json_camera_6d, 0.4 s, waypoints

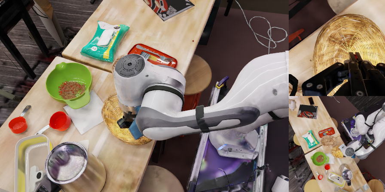R -29 103 821, 2 51 86, -84 48 -27, 5. Camera 848, -1 -52 -86
{"arm": {"position": [-0.029, 0.103, 0.821], "rotation": [0.549, 0.713, -0.436, -0.836, 0.479, -0.269], "gripper": 0.005}}

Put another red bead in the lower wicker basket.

{"arm": {"position": [-0.042, 0.106, 0.866], "rotation": [0.578, 0.700, -0.420, -0.816, 0.498, -0.293], "gripper": 0.000}}
